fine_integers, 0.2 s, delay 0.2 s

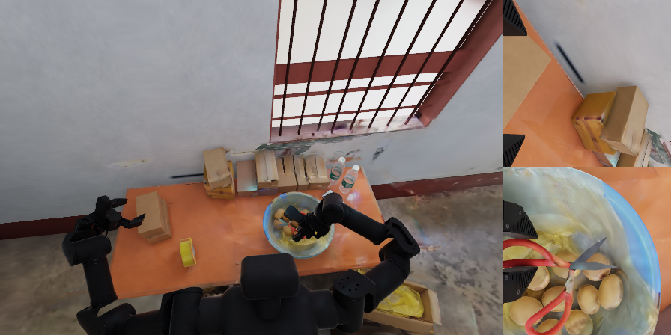R 352 -195 113, 17 16 -97, 79 -61 4, 36. L 473 522 261, 63 -44 -64, -63 -77 -10, 108. Camera -80 41 1336, 56 -3 -83, -7 -100 -1
35155,-19475,11262,-27403,-13558,-3404,3610,47282,52203,26066,24930,-9668,12263,10780

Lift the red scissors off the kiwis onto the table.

34163,-14391,14839,-27976,-12353,-3565,2570,46652,48551,25387,24224,-12565,11596,10780
